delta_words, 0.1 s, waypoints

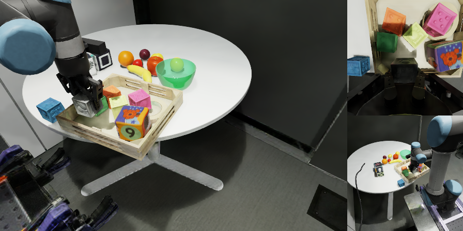R -252 379 483, 0 100 0, 90 -1 -43, 44. Camera 482, -1 67 75, 100 2 0

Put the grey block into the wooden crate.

R left 1 down 23 away 1 tipaway 0 close 40
